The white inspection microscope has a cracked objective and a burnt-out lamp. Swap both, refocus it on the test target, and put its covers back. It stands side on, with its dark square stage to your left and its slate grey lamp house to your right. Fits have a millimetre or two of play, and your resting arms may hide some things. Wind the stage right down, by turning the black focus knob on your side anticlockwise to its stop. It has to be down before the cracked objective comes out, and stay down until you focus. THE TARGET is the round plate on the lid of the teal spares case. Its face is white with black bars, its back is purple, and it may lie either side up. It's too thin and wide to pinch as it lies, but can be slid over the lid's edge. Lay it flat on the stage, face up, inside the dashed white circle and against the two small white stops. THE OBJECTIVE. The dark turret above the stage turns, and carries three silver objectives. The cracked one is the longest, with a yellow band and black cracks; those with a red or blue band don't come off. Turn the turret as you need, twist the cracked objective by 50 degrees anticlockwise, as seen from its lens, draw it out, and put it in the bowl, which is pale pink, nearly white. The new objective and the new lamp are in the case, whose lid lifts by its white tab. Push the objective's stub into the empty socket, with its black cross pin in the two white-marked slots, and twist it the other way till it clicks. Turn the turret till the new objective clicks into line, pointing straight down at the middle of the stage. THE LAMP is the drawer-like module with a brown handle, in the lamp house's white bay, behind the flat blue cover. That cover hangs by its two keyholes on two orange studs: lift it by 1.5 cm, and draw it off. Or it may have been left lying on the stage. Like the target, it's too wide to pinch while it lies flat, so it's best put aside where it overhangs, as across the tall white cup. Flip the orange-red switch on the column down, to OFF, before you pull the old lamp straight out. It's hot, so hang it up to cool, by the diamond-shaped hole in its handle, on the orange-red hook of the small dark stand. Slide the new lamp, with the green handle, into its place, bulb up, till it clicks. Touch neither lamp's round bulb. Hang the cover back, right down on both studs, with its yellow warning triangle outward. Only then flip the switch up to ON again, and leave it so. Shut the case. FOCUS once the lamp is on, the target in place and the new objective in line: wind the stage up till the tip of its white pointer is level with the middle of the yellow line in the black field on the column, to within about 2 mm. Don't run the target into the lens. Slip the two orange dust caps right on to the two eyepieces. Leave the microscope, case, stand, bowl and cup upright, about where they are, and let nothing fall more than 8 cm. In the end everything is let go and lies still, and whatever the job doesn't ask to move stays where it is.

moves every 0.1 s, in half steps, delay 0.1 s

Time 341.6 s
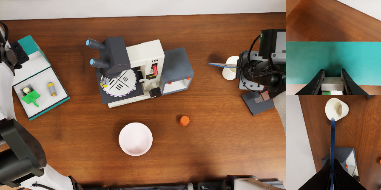C568 R573659335501584555496555416004 L390674353464577553583501556026

L488500516
L489500518
L492500511
L495500507
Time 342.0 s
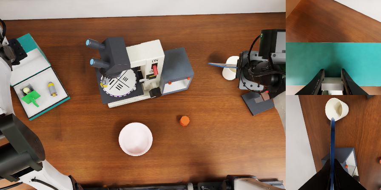C568 R573659335501584555496555416004 L388674355464577552583501556026

hold
hold
hold
L500502502500500500518
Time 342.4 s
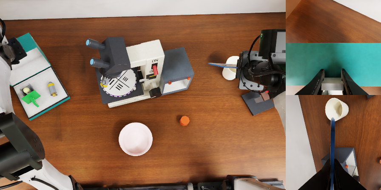C568 R573659335501584555496555416004 L388674355464577552583501556026

L500502500500500500518
L500502500500500500509
hold
hold
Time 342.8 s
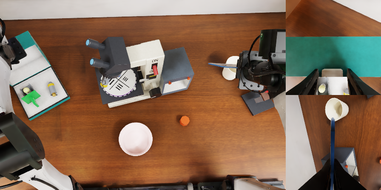C568 R573659335501584555496555416004 L388674356464577552583501555043

hold
L508482487
L518462473
L526472451505500503500
L534474438513500508500
L536500425516500510500
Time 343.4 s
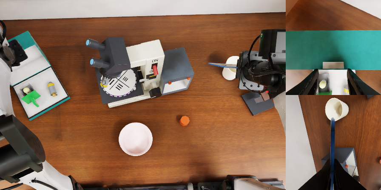C568 R573659335501584555496555416004 L390674352465577552583501555043

L534530423513500508500
L532556424510498509500
L524550437503498506500
L522546438503498506500
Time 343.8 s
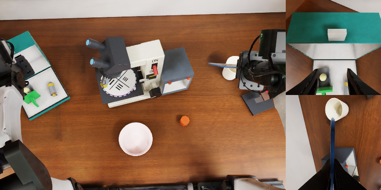C568 R573659335501584555496555416004 L394678343461570560583499555043

L522540436510498509500
L526550423512498510500
L522542436505498507500
L522546438503498506500
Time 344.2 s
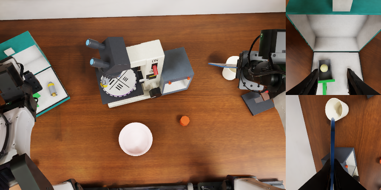C568 R573659335501584555496555416004 L398685334458564564583499555043

L522546436508498509500
L526554425508498509500
L522546436503498506500
L519540444501498504500
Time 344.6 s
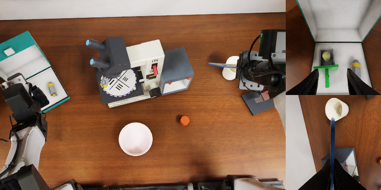C568 R573659335501584555496555416004 L401692326456559568583499555043

L516532451503498506500
L519530452
L517530455501498504500
L512522462
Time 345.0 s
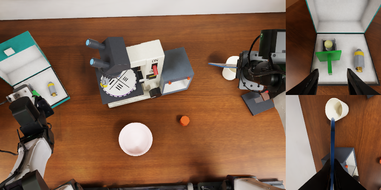C568 R573659335501584555496555416004 L403697320455556569583499555043

L511520466
L509518468500498502500
L509516470
L511518470500498502500
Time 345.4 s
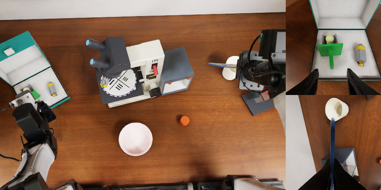C568 R573659335501584555496555416004 L404699317454555570583500555043

L512518472
L508514474
L507510479
L505506483
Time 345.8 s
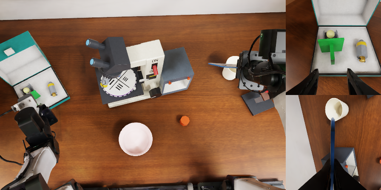C568 R573659335501584555496555416004 L405701315454555570583500555043

L505506483
L505508483
L504506487
L501502492
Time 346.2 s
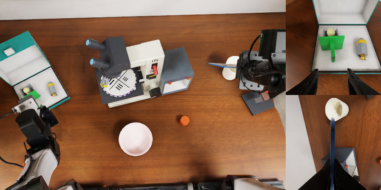C568 R573659335501584555496555416004 L406702314454555570583500555043

L499500496
hold
L499502496
hold
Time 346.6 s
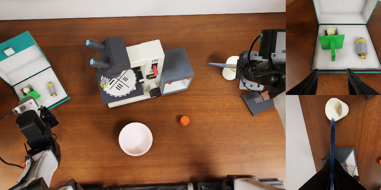C568 R573659335501584555496555416004 L406702314454554570583500555043

hold
hold
hold
L494510511500498502489
L485518521500496502489
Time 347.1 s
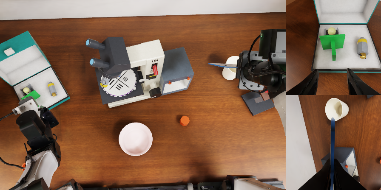C568 R573659335501584555496555416004 L406701314453554570583500556041

L482532525498494498494
L483532531495494497500
L486512529
L483500535504494499500
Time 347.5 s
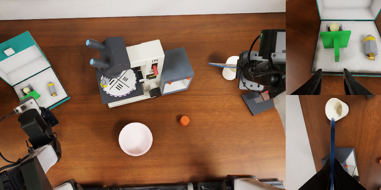C568 R573659335501584555496555416004 L403707315451556567581502558033

L482496539506494501500
L482502539506494499500
L489500532506496499500
L491498530506496499500
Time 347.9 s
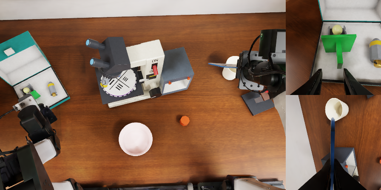C568 R573659335501584555496555416004 L401709317448555565579503561033

L491498532506498499500
L492500536506498497500
L492500536506498497500
L492500536506496499500
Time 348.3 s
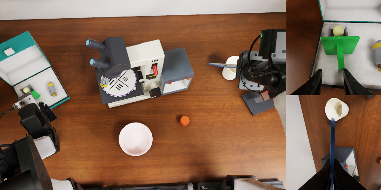C568 R573659335501584555496555416004 L399710319447555564579503562033

L495496531506498499500
L498496525
L498494523
L498494523
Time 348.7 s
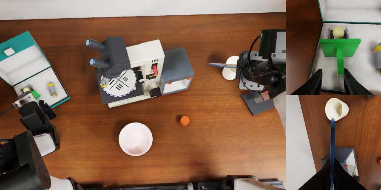C568 R573659335501584555496555416004 L399711320447555564578503563033

L498494523
L498492523506498497500
L501494518
L502498510
L502502502
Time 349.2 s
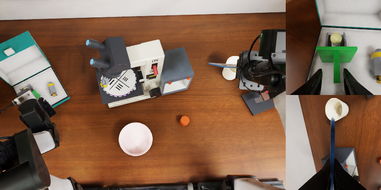C568 R573659335501584555496555416004 L398710323446554565578501563033

L500502500
hold
hold
hold
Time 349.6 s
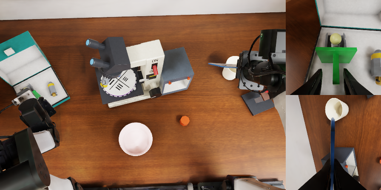C568 R573659335501584555496555416004 L398710323446554565577500563033

hold
hold
hold
L500500500500502502467
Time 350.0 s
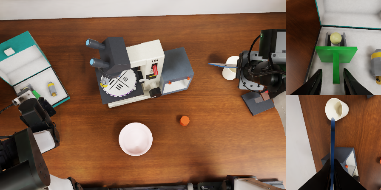C568 R573659335501584555496555416004 L398710323447554565577500563033

L500500500500502502467
L500500500500502500491
L500500500500500500493
L500500500500500500493
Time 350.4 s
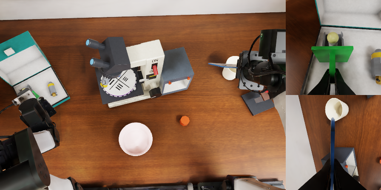C568 R573659335501584555496555416004 L398710323447554565577500563008

L500500500500500500493
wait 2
L500478500
L502456500
L509436494501500504493
L515420491505498507493
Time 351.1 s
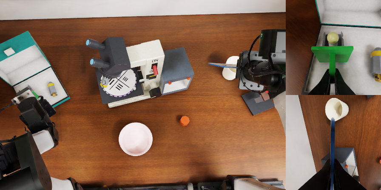C568 R573659335501584555496555416004 L399709322448558563578502563008

L530422483510494514493
L544432471511492518493
L553456451507488517493
L555484430504484513493
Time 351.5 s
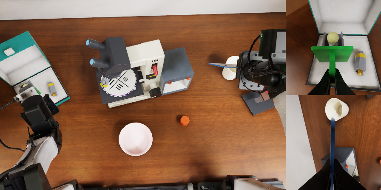C568 R573659335501584555496555416004 L406697321446552566579505561008

L551484429507484515493
L549482427509484515493
L529486443508484511493
L530484448516486510493
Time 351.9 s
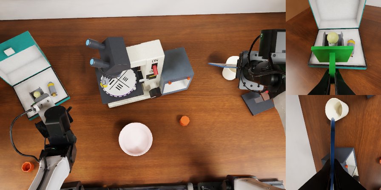C568 R573659335501584555496555416004 L418694312442547567578509562008

L542486448518490509493
L556486444520494509493
L531486454517490507493
L528480463521490503493
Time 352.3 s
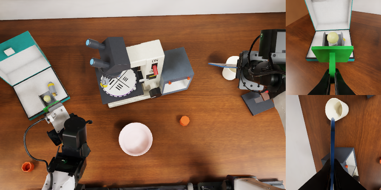C568 R573659335501584555496555416004 L429691307443539572580508559008

L539478467520496499493
L556472473524504496493
L535472480523498494493
L534464486525498492493
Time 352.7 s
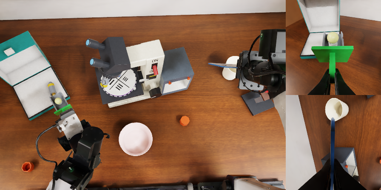C568 R573659335501584555496555416004 L439688304448533579584505554008

L543454491525504490493
L560442496526510486493
L542446499522504486493
L542446499520502485493
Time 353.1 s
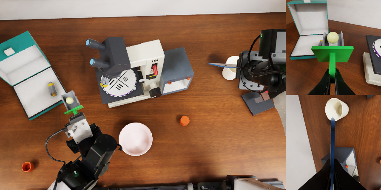C568 R573659335501584555496555416004 L449684302457529585589498546008

L550448498516506485493
L565442500515510483493
L545452501515506483493
L545454501514504484493
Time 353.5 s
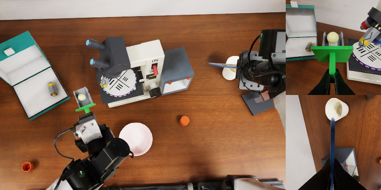C568 R573659335501584555496555416004 L460678302466528590592491537008

L553454499510506486493
L567446499508510487493
L547456500508506487493
L549458500508504487493
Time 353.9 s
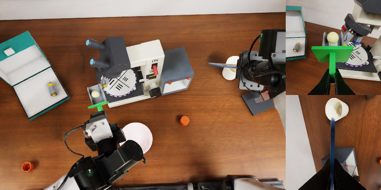C568 R573659335501584555496555416004 L470672302475529593595487529008

L557462499504506489493
L571454499504508485493
L551462500504504487493
L553468499504504487493
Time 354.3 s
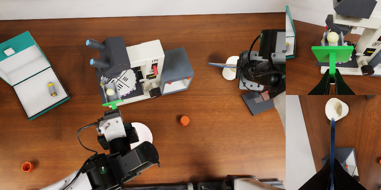C568 R573659335501584555496555416004 L481668302482531594596485523008

L563472500500506490493
L577474500499508492493
L557478501499504492493
L559486500497502492493
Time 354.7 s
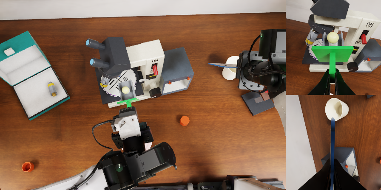C568 R573659335501584555496555416004 L493665302488532594597483518008

L567492503495502493493
L582494503493504493493
L559496502495502493493
L557502503495502493493
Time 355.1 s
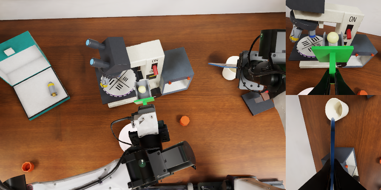C568 R573659335501584555496555416004 L504665303490537593597484516008

L564512506493500497493
L576520508492500499493
L558516505
L552522508496498499493
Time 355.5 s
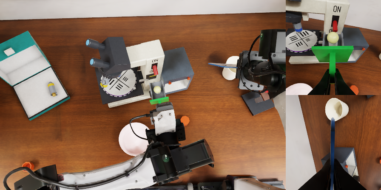C568 R573659335501584555496555416004 L515669304491541591598486516008

L553526512494496499493
L563540514492496503493
L546532509494496501493
L540536512494496501493
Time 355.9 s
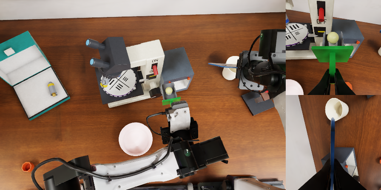C568 R573659335501584555496555416004 L525675307489545589598490517008

L541542516494494501493
L546554521493492505493
L531546515495494505493
L525548516494492503493
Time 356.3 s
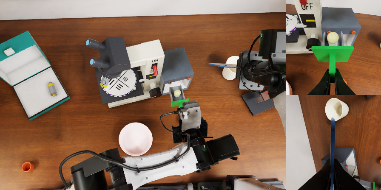C568 R573659335501584555496555416004 L533684308486549586598495519008

L522550521496492503493
L525564528495490505493
L512552522497490505493
L505548528497490505493
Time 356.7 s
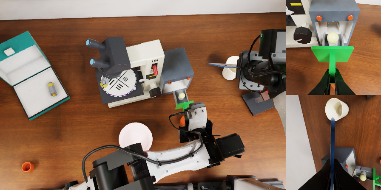C568 R573659335501584555496555416004 L538694310483552584598499521008

L501540530498490502493
L499538533498490502493
L491532534500492502493
L490520536
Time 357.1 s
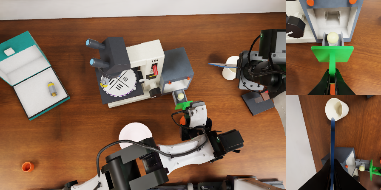C568 R573659335501584555496555416004 L539702314478554581597503524008

L487510534
L484510527501498506493
L482512523499500508493
L481514521499500508493
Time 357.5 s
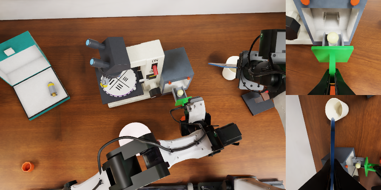C568 R573659335501584555496555416004 L540703318479554581597498526008

L479514522500500510493
L475514520500498512493
L473516521498498512493
L476516516500498510493
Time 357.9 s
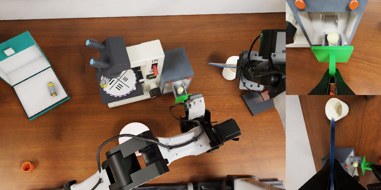C568 R573659335501584555496555416004 L539704321479554582597498526008

L480512511499500508493
L481512507499500508493
L478514504500500510493
L478512504500498510493
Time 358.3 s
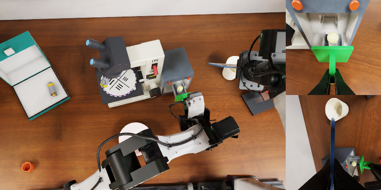C568 R573659335501584555496555416004 L539704322480554582597498525008

L478512504499498508493
L480508503499498508493
L484506503501498506493
L492500501
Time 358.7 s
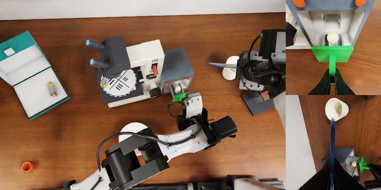C568 R573659335501584555496555416004 L537705322478554581597501526008

L496498501
hold
hold
hold
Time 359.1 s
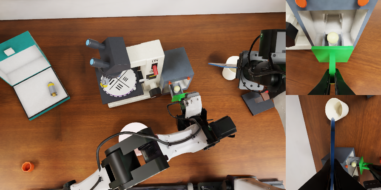C568 R573659335501584555496555416004 L537706323477554581597502526008

hold
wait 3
L499500506
L498502512
L497502519
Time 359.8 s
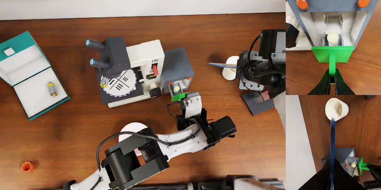C568 R573659335501584555496555416004 L536705323477553581596502526008

L497502521
L497504521
L499506518
L499506518498500498493
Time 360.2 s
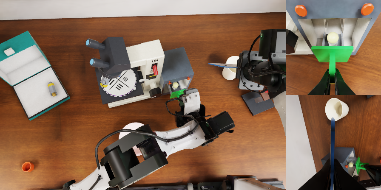C568 R573659335501584555496555416004 L535705326476553582596502527008

L499506518
L501506518
L505504517
L505502517
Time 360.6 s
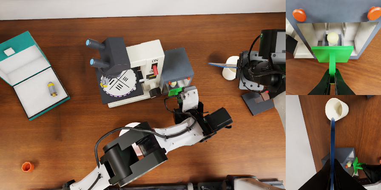C568 R573659335501584555496555416004 L534705329475553581596503528008

L502504522
L500502522
L497502519
L499502508
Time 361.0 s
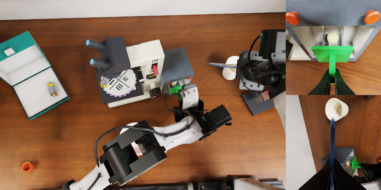C568 R573659335501584555496555416004 L535706330477553581596502527008

L499502508
L499502508
L499502508
L499502506
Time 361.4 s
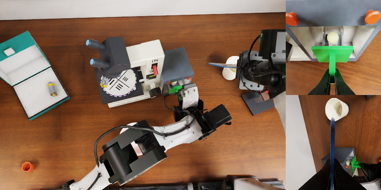C568 R573659335501584555496555416004 L535706331477553581596502526008

L501500504
hold
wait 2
L498498512
L494498525
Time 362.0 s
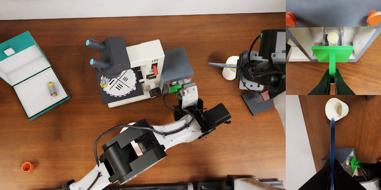C568 R573659335501584555496555416004 L534706331477554581596502527008

L492498536
L490498538
L490500536
L491500532
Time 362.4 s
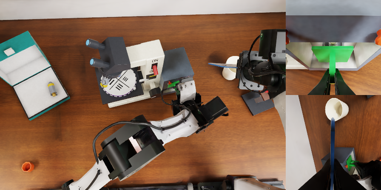C568 R573659335501584555496555416004 L533706337477554581596500527008

L494500523
L493500521
L495500519
L495500519
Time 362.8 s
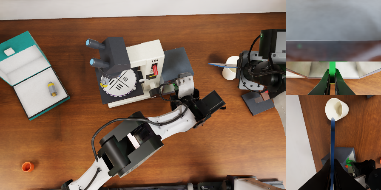C568 R573659335501584555496555416004 L532706341477554581596501527008

L496500515
L495500519
L495500521
L495500521
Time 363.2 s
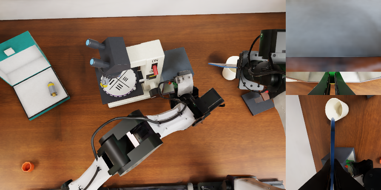C568 R573659335501584555496555416004 L531706343477554581596501527008

L496500515
L499500508
L499500508
L499500508
L499500508
L499500508
L499500508
L499500506
L499500506
L499500506
L499500506
L499500506
L499500506
L498500512
L495500517
L497500517
L497500517
